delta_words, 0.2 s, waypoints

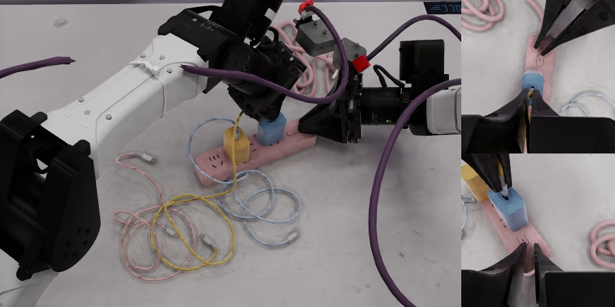R 130 715 550, -96 24 16, 17 2 98, 9. L 72 663 533, 55 77 33, 52 -1 -85, 5. Camera 760, 1 83 56, 100 -1 0

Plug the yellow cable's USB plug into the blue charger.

R right 4 down 12 near 5 tipnear 3 cw 1 tipright 1 close 1 L right 3 down 13 away 2 tipnear 2 tipleft 1 close 5
